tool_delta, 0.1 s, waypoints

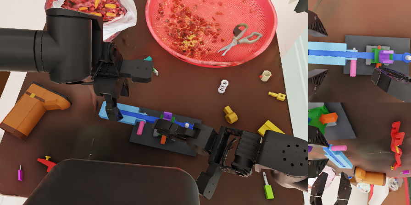R 16 689 270, -73 51 45, -50 -85 14, 24. L -97 687 337, 8 100 1, -19 2 -98, 68. Camera 819, 0 89 45, 100 0 0

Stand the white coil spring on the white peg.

R492521477497502499501 L480499488504509493501
